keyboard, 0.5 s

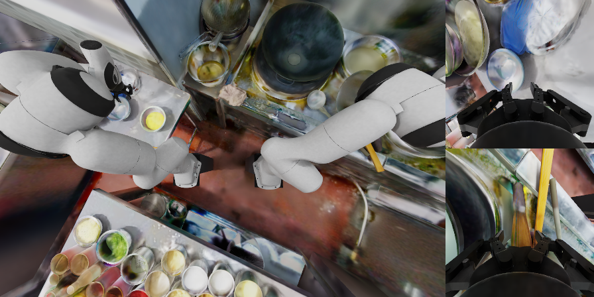R 848 748 230, -10 100 -2, -97 -10 -22, 74. L -644 752 399, -32 93 -19, 80 38 47, 45. Camera 864, -7 99 12, 100 7 0

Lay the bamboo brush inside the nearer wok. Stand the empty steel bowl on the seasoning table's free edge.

R> f50 s19 k1 q2 j2 L> a16 f39 w5
